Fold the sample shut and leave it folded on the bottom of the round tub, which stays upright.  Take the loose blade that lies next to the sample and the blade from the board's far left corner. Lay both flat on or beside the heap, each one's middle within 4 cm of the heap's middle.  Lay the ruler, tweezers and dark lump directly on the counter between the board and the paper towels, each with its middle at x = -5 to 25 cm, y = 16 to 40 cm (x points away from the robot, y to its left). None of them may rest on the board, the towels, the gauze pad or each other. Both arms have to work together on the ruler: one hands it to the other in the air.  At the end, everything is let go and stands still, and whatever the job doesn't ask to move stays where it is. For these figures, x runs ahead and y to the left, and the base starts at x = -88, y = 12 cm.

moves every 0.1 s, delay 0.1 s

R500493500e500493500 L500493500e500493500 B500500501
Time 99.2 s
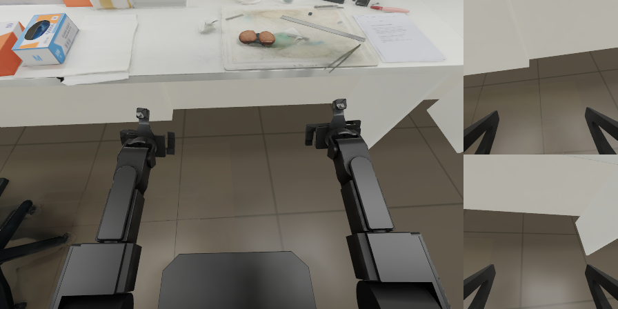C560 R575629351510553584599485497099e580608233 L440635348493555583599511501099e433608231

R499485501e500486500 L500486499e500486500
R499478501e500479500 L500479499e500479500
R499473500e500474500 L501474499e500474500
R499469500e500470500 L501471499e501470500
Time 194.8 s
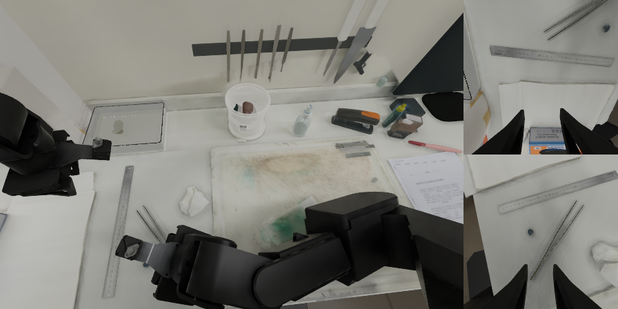C560 R466612258440579514523501597027e563595278 L422596289492600498523500403040e367524245

hold
hold
hold
hold
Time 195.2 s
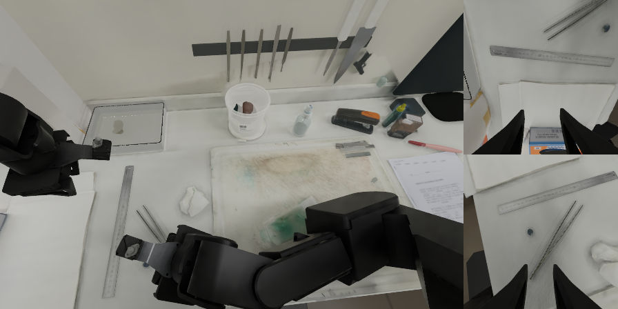C560 R466612258440579514523500597027e564595278 L422596289492600498523500403040e367524245

hold
hold
hold
hold
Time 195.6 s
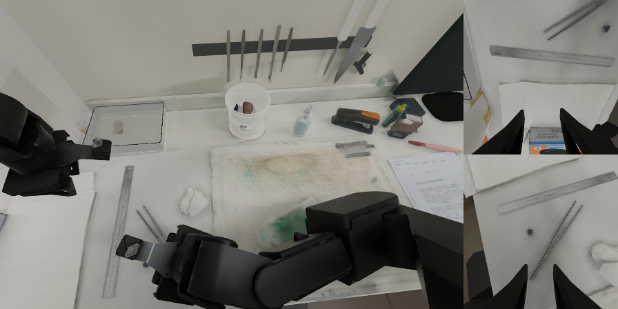C560 R466612258440579514523500597027e564595278 L422596289492600498523500403040e367524245

hold
hold
hold
hold
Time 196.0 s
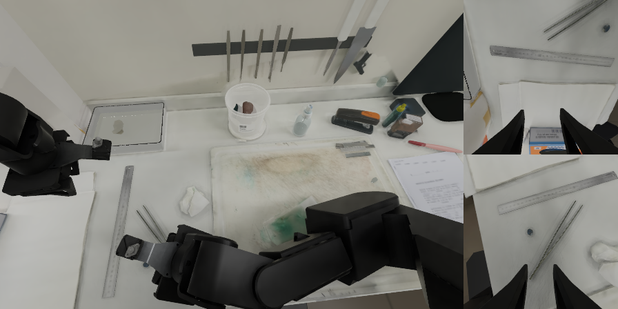C560 R466612258440579514523500597027e564595278 L422596289492600498523500403040e367524245

hold
hold
hold
hold
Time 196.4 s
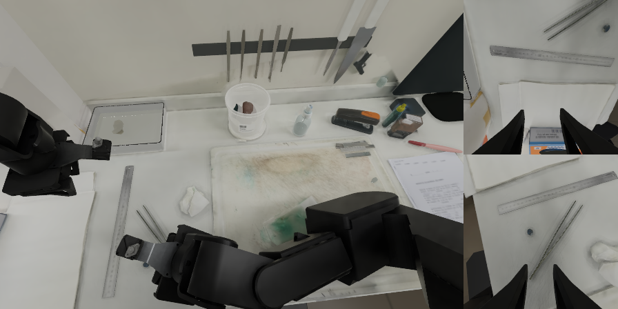C560 R466612258440579514523500597027e564595278 L422596289492600498523500403040e367524245

done
